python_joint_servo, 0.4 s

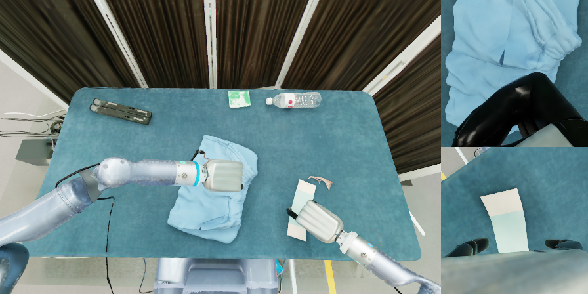R joints 29 -64 -8 -85 -113 61 -24, 295 -282 74, 1 1 -100, 49 87 1, 77, tips -21 80 133, -31 145 140, -33 76 90, -45 76 72, -61 78 61. L joints -59 -88 -58 -73 44 -39 96, 384 -17 167, 5 4 -100, -10 -99 -4, 31, tips -5 92 117, 11 123 140, 18 75 89, 32 78 73, 50 79 67. Camera 272 -7 751, 36 1 -93, 2 -100 0
right.servo_j([0.499, -1.123, -0.133, -1.488, -1.977, 1.061, -0.416])
right.gripper.move(0.077)
right.move_thumb(-0.021, 0.080, 0.133)
right.move_index(-0.031, 0.145, 0.140)
right.move_middle(-0.033, 0.076, 0.090)
right.move_ring(-0.045, 0.076, 0.072)
right.move_little(-0.061, 0.078, 0.061)
left.servo_j([-1.027, -1.536, -1.009, -1.277, 0.761, -0.676, 1.682])
left.gripper.move(0.031)
left.move_thumb(-0.005, 0.092, 0.117)
left.move_index(0.011, 0.123, 0.140)
left.move_middle(0.018, 0.075, 0.089)
left.move_ring(0.032, 0.078, 0.073)
left.move_little(0.050, 0.079, 0.067)

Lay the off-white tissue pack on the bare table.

right.servo_j([0.472, -1.157, -0.232, -1.270, -2.185, 1.258, -0.313])
right.gripper.move(0.084)
left.servo_j([-1.241, -1.453, -0.763, -1.385, 0.904, -0.437, 1.421])
left.gripper.move(0.050)
left.move_thumb(-0.004, 0.090, 0.121)
left.move_index(0.011, 0.127, 0.140)
